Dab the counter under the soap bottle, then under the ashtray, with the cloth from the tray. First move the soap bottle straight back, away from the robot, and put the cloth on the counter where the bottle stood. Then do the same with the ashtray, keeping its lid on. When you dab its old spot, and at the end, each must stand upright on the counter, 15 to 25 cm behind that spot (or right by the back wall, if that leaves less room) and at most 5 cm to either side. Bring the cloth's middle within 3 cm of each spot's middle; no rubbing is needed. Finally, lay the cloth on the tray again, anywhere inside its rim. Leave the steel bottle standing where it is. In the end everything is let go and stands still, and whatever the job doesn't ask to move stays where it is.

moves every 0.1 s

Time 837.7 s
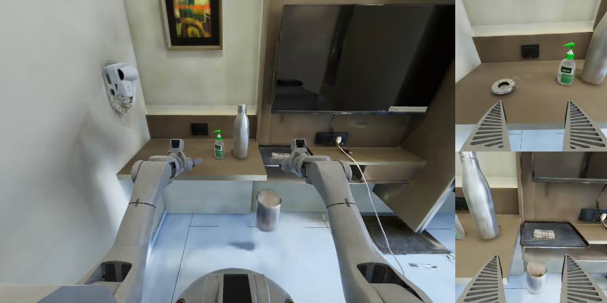C528 R567614441502543590600499498119e553594285 L450614442502543590600502497119e436594286 E500527

R500501507499501500490 L504500504500502500500 B500500502 E499497
R500503515499502500490 L508501508500504500500
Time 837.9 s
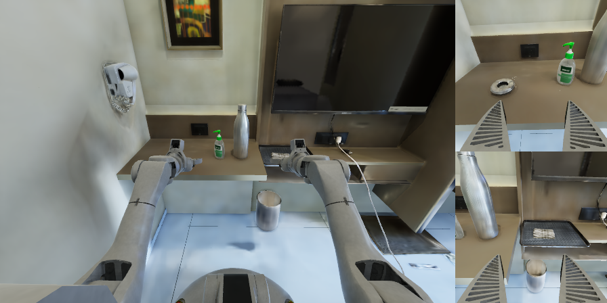C528 R567615442502544590600499498114e552594285 L450615443503543590600502496119e436594286 E500527

R500504533498504501464 L517501518500509500493
R500506547498505501470 L525502525500514499493
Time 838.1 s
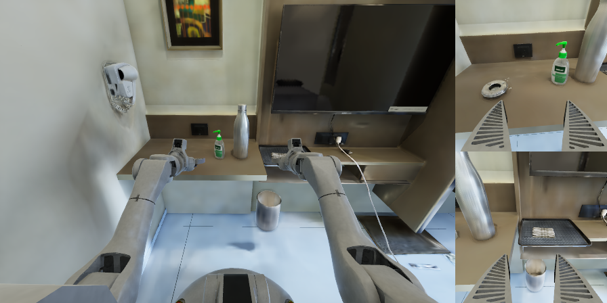C528 R567619449505546589600499494082e550589293 L456616447511544589599501487114e433591290 E500527

R499503554498505501460 L528501533500517499490
R499502555498506501473 L530501538500518500494
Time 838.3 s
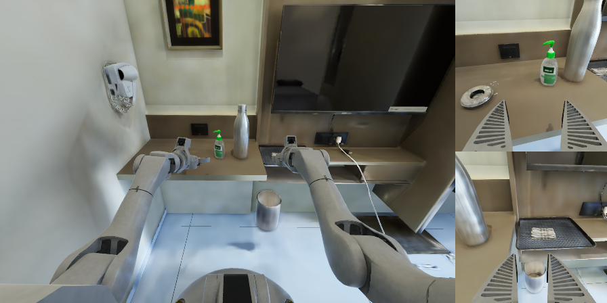C528 R568622460509549587600500490053e549580302 L463618453523544587597500474107e429585297 E500527

R499497542499504501476 L526499537501516500492
R498493529500502501490 L522497533501514499495
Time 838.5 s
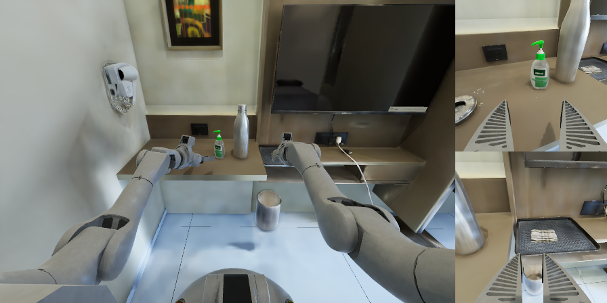C528 R567622467510550586599500488037e548572309 L469619460533544583593500463101e428577305 E500527

R501494515 L515495524500510499495
R500494506 L509493517501506500500
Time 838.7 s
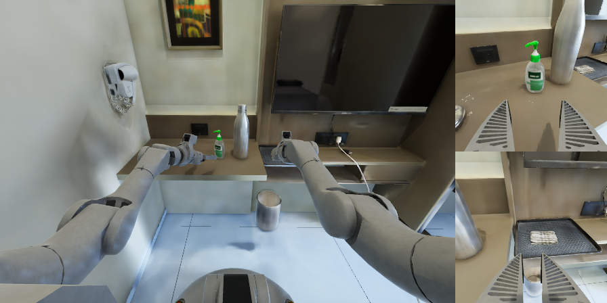C528 R567622469511550586599500488035e548568312 L471620463538545581591499458099e428571310 E500527

R500496502 L505494509501503500500
R500497501 L502496503
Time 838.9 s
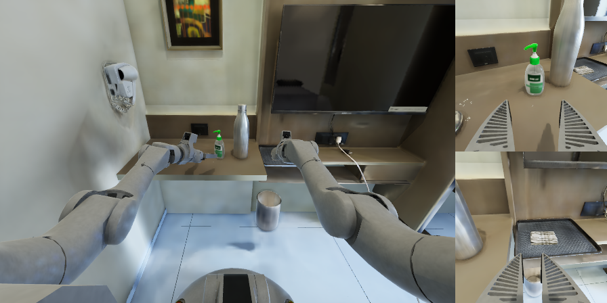C528 R567622469511550586599500488035e548568312 L472619465539544581590500456098e428567312 E500527

R500497501 L502497501
R501497501 L502499500
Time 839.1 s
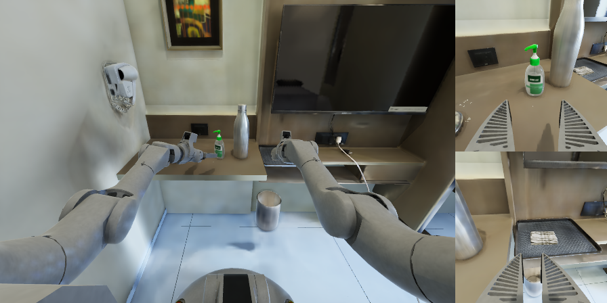C528 R567621469511550586599500487035e548568312 L472618466539544581590500456098e428567313 E500527

R501497501
R500498501
hold
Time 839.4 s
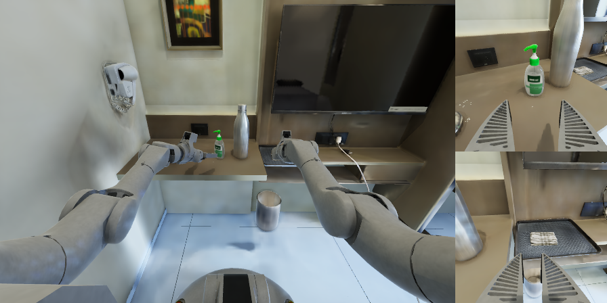C528 R567621469511549586599501487035e548568312 L472618466540544581590500456098e428567313 E500527

hold
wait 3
R501500496 L501500495 B504502499
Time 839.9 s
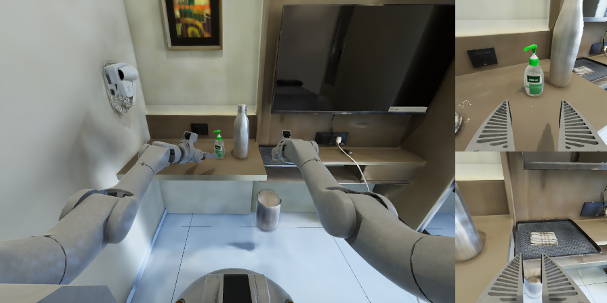C528 R568620470511549587599501487035e548569312 L473618465540544581590500456098e428567312 E500527

R503500492 L502500491 B509505498
R503506487 L501503488 B513507498
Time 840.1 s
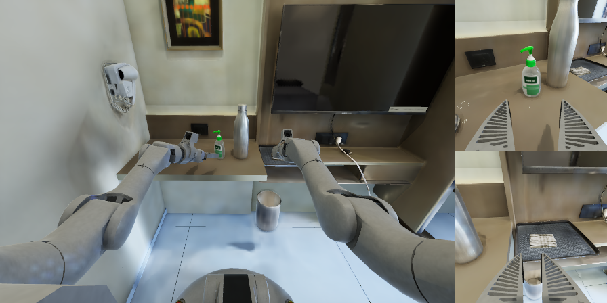C528 R568619469511548587599501487035e547570311 L474617464540543580589500455098e428570311 E500527

R503508486 L499503487 B517509498
R503508486 L499503487 B519510498
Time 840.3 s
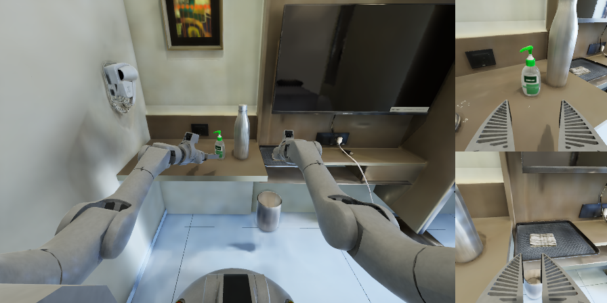C527 R569616469510548587599501487035e549570311 L475614463540544581590500456098e429569310 E500527

R503507486 L500503488 B520510498
R502507486498499500500 L500503488 B520511498
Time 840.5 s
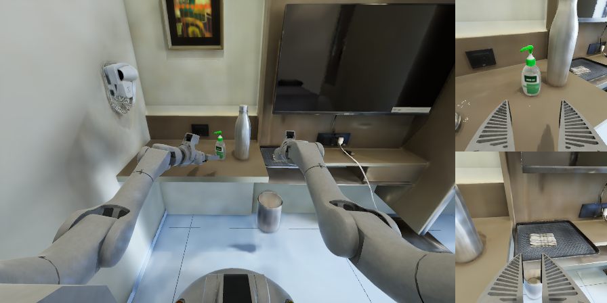C528 R570615465511548587599501487035e549571308 L476614459540544581590500456098e428571306 E500527

R502507486 L500503488 B520511497
R503507486 L500503487499498500500 B520511497
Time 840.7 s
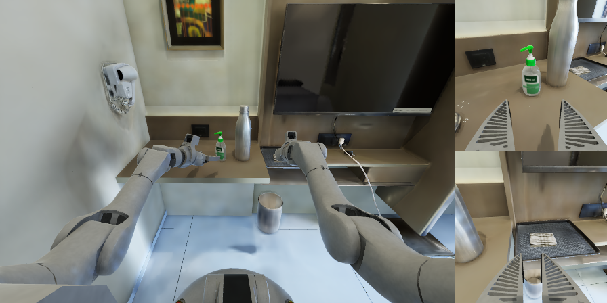C527 R571616466510549587599501488035e550574309 L477614460539544581590500456098e429574307 E500527

R502508486 L500502487 B520511497
R502508487499498500500 L502502487 B520511497
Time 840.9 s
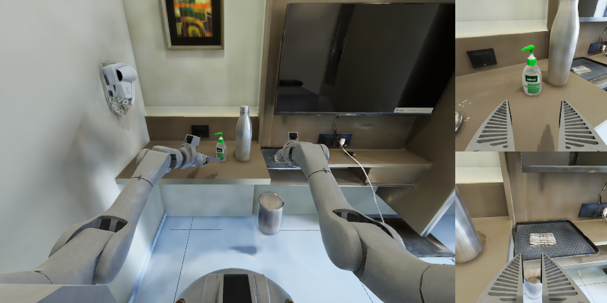C527 R572617464510549587599501487035e550577308 L477615458539544581590500456098e428577306 E500527

R502507487 L502503488 B520511497
R503507486 L501503488 B520511497
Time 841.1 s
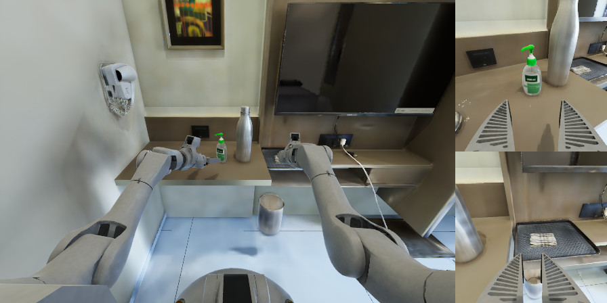C527 R572617462509548587599501489035e551579305 L477616455538544581590500457098e429579302 E500527

R501507486 L501502488 B520511497
R501507486 L501502487500498499500 B520511497
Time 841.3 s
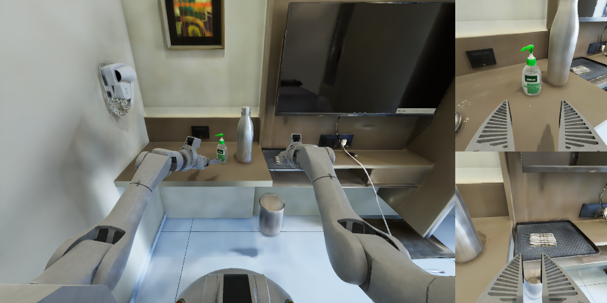C527 R573617460509548587599501489035e551581304 L478616453538544581590500457098e429580301 E500527

R501506486 L501502487 B520511497
R501507486 L503503487 B520511497
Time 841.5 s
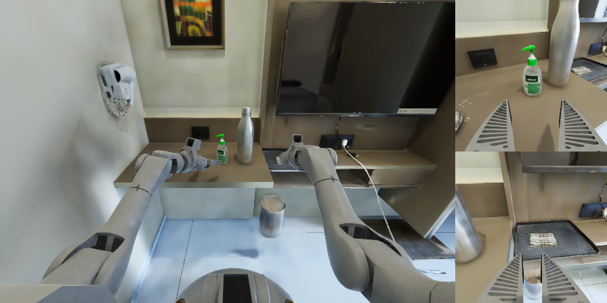C528 R572616455509548587599501489035e549581299 L477615448538543582591500458098e426582296 E500527

R502507487 L502502488 B520511497
R502507487 L502502487 B520511498
